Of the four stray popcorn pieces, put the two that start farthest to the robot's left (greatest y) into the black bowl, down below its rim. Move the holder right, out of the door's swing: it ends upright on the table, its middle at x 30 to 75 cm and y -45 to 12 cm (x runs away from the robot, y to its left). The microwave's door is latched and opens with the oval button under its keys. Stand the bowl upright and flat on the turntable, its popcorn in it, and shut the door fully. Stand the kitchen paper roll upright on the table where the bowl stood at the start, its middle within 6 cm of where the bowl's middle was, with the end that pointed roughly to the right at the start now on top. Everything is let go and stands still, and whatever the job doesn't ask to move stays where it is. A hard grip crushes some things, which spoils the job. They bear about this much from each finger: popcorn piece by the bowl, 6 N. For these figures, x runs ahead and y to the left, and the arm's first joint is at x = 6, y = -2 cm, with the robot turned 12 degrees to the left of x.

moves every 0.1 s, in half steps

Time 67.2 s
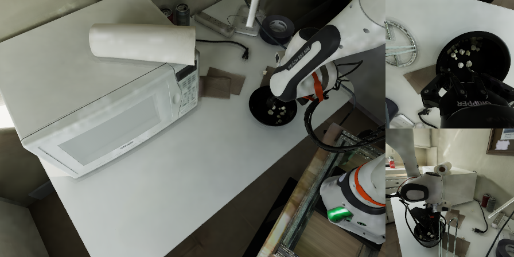C563 R579709384500600501433500425043e599547329

R501432498
R502408494
R502404488
R503410481
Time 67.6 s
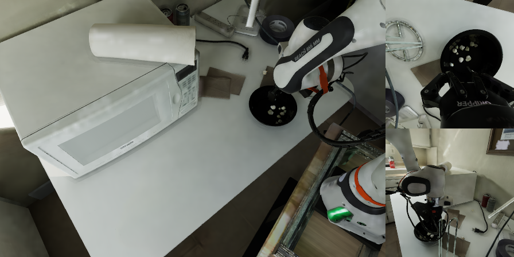C563 R578699387499600501433500426043e603543323

R505438475
R509462471
R512480471495500496500
R510490472495500496500
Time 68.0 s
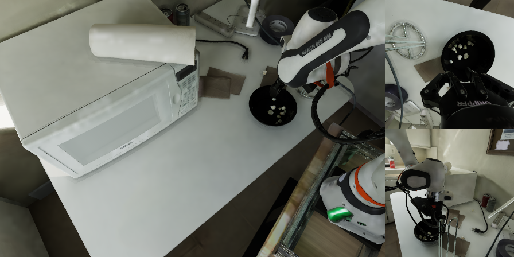C563 R578694387498600502433500426043e606540318

R511492475497498495500
R509492477497498495500
R507490480
R503490487
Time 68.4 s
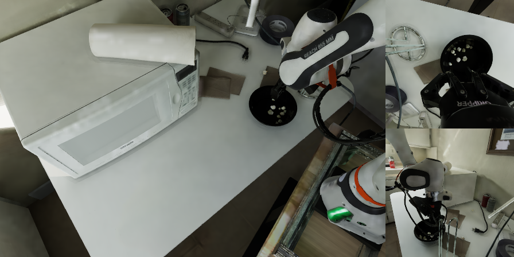C563 R579694384500600500434500425043e607540317

R502492494
R501496498
hold
hold
